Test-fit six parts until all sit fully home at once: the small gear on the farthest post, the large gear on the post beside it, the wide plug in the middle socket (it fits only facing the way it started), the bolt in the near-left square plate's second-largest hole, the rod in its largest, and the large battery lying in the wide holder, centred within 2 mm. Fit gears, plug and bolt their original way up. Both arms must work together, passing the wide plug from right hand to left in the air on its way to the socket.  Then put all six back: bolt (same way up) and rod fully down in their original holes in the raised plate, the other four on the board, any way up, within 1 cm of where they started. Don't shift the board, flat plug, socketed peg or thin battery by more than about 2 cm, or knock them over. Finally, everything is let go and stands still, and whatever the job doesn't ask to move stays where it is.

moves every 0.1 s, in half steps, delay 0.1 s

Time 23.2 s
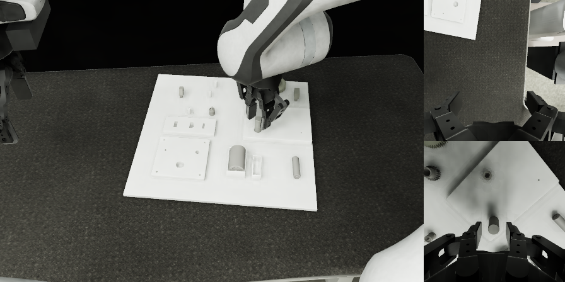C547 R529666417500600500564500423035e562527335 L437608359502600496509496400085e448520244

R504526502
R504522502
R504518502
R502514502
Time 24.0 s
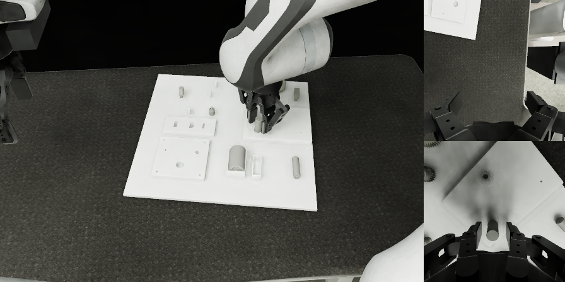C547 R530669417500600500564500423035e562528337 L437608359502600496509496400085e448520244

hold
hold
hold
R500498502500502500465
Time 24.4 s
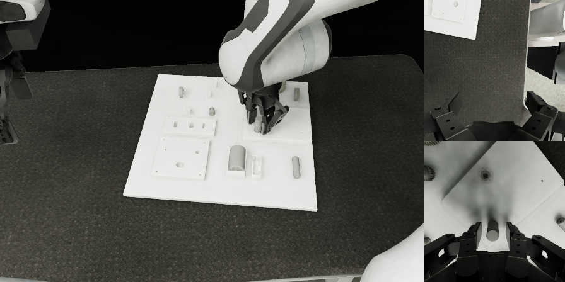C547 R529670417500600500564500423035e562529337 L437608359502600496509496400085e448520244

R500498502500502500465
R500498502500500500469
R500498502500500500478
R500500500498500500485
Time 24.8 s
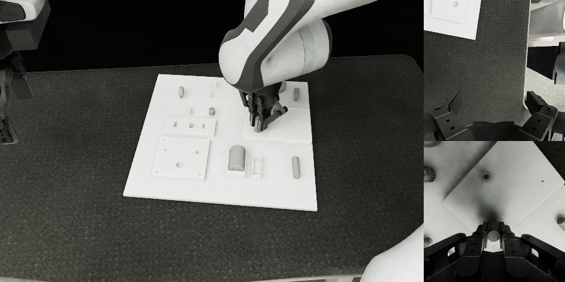C547 R529669417500600501563500423015e562529337 L437608359502600496509496400085e448520244

R500500498498500500485
R500500498498500500485
hold
hold
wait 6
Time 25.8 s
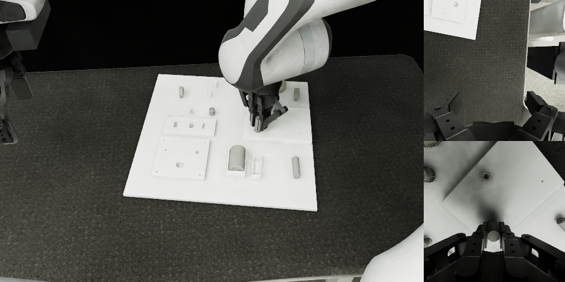C547 R529669417500600500563500423015e562529337 L437608359502600496509496400085e448520244

R500492500
R500486500
R500478500
R500472500
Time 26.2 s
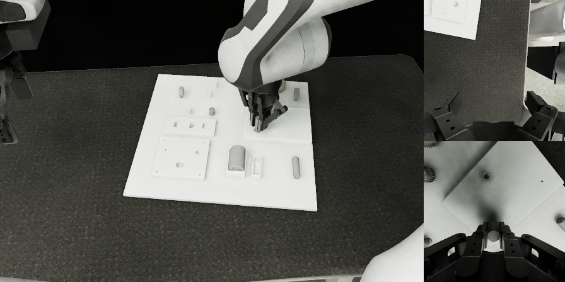C547 R529669417501600500563499423015e562529337 L437608359502600496509496400085e448520244

R500460498
R500450498
R500442498
R502436498
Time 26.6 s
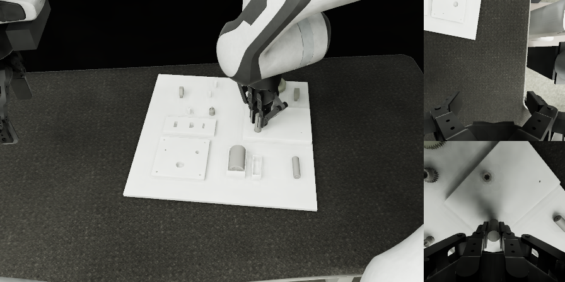C547 R529666418501600499563498422015e562528336 L437608359502600496509496400085e448520244

R485432487
R468432475
R443448459498498500490
R426466448
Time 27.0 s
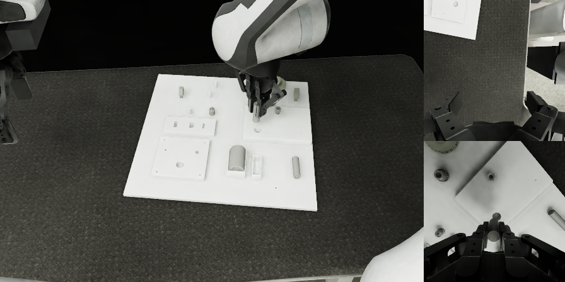C547 R527658418501600499563499422015e561525331 L437608359502600496509496400085e448520244

R414480441496500498490
R436490451
R440492453
R441492455496502498490
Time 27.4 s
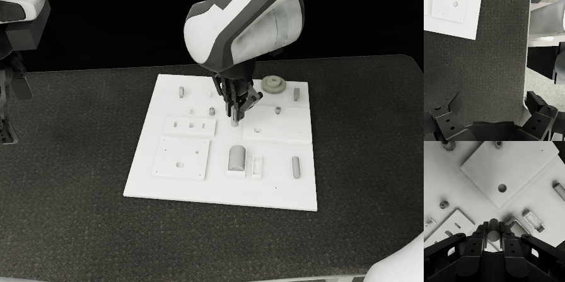C547 R515656411502600497564497423015e558524329 L437608359502600496509496400085e448520244

R432494450
R445492459
R439494461498502498490
R435494461496502496490
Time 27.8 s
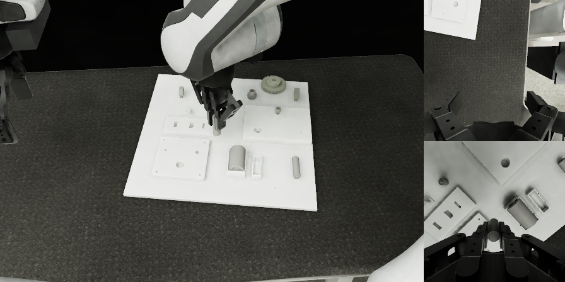C547 R505656405503600496564495423015e555524328 L437608359502600496509496400085e448520244

R425496458496502496490
R438498469
R442510471
R452518476498502498490
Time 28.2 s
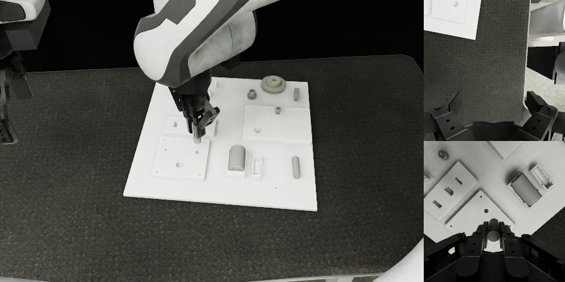C547 R495655399505600494564492423015e552524327 L437608359502600496509496400085e448520244

R457524481
R461524483498500496490
R469520487
R478522494
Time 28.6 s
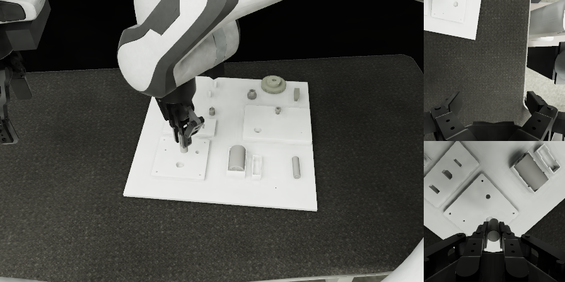C547 R489658395505600492563491423015e550525329 L437608359502600496509496400085e448520244

R488522499
R496522504
R498522506
R496522506
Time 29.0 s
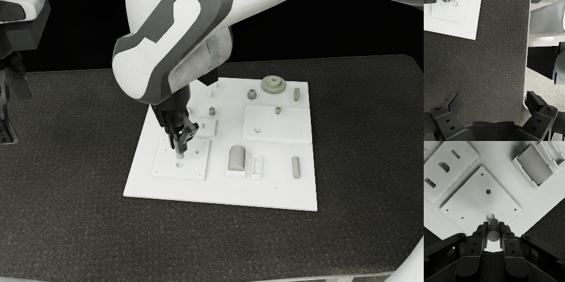C547 R487661394506599491563489423015e548527331 L437608359502600496509496400085e448520244

R495522508
R495520508
R495514508
R495510510
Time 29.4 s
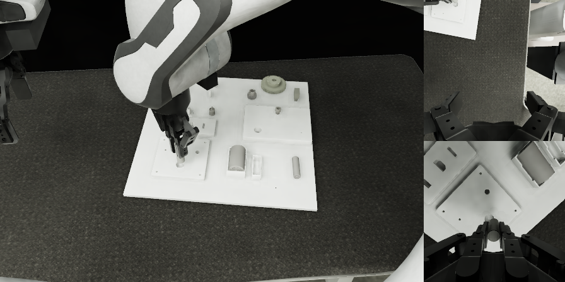C547 R488664393507599490563487424015e548528332 L437608359502600496509496400085e448520244

R495506510506500502490
R495504512506500502490
R495504510506500502490
R495504510506500502490
R495504508
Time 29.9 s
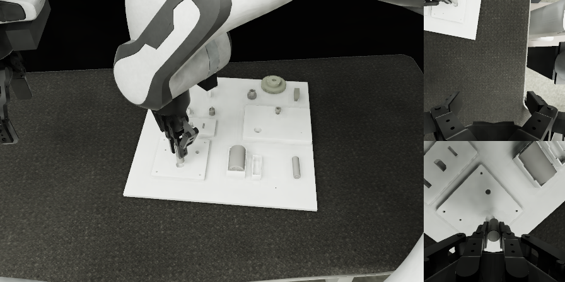C547 R487664394507599491563489423015e548529332 L437608359502600496509496400085e448520244

R498504504
hold
hold
hold
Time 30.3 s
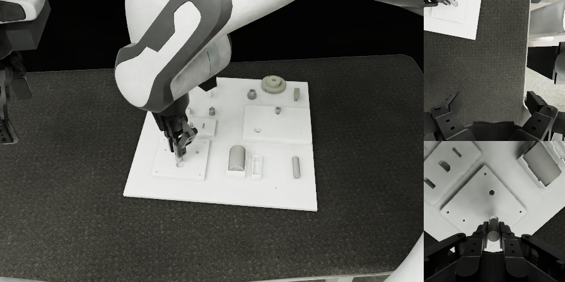C547 R487664395506599492563490423015e548529333 L437608359502600496509496400085e448520244

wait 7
R502500496
R502502496
R502504496
R502506498
R502506500
R500506500
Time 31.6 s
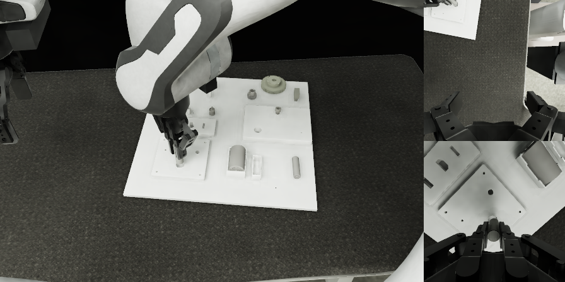C547 R487665394506599492563490423015e547529333 L437608359502600496509496400085e448520244

R500508500
R498510500
R498510502
R498512502
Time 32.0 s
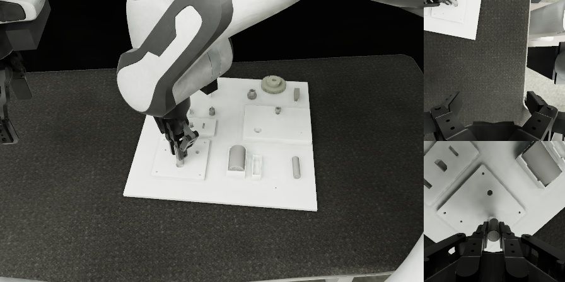C547 R487666394506600492563490423015e547529333 L437608359502600496509496400085e448520244

R498512502
R498512502
R496510502
R496508504
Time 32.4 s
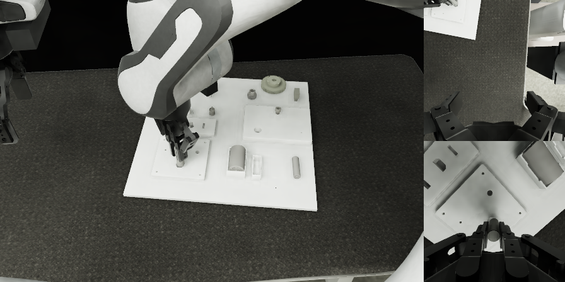C547 R487667394506600492563490423015e547529333 L437608359502600496509496400085e448520244

R496508504
R496508504
R496508504
R496510506
R496508506
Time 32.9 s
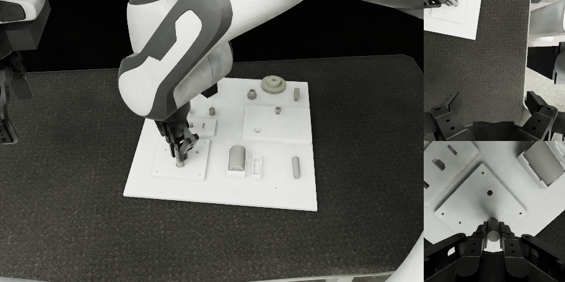C547 R487667394506600492563490423015e547530334 L437608359502600496509496400085e448520244

R496506506
R496506506
R496504506
R496504506
R496504506
R496504504
R496504504
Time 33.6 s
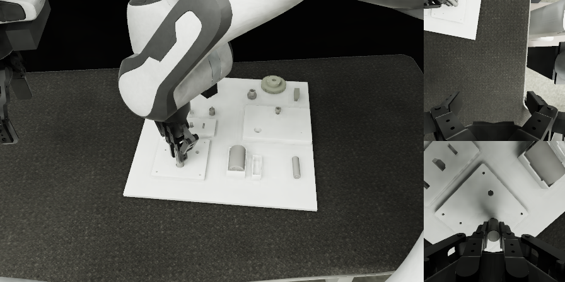C547 R487668394506600492563490423015e547530334 L437608359502600496509496400085e448520244

R498504502
hold
hold
R498494500
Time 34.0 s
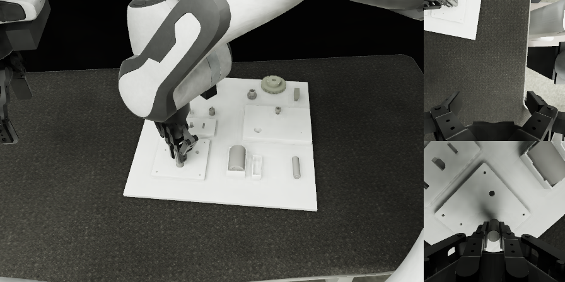C547 R487669394506599492563490423015e547531335 L437608359502600496509496400085e448520244

R498494500
R498494500
R498494500
R500496500506500502490
R502500498509500507490
R504500496515500511490
R504502496519500514490
R504500496517500511490
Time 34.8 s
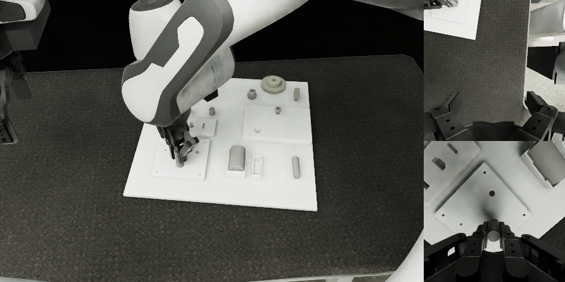C547 R487669394504600495563493423015e547530334 L437608359502600496509496400085e448520244

R502500498511500509490
R502500498508500505490
R502502498
hold
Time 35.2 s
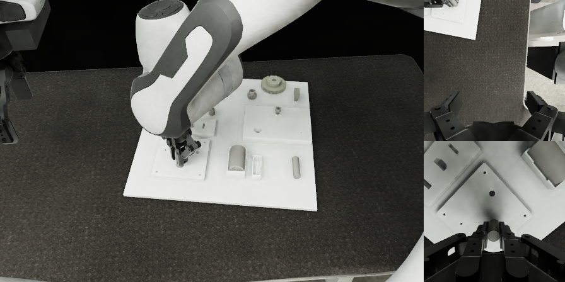C547 R487670394502600500564499423015e547529333 L437608359502600496509496400085e448520244

hold
hold
hold
hold
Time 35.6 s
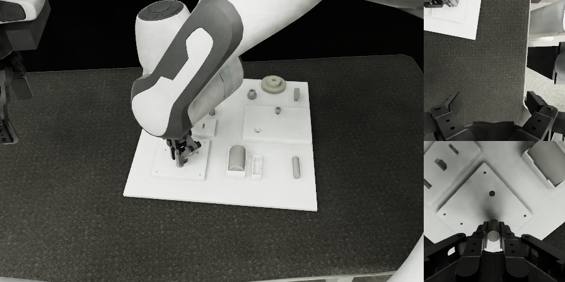C547 R487670394501600501564500423015e547529333 L437608359502600496509496400085e448520244

hold
R502500500
R502498500
R502498500498500500516
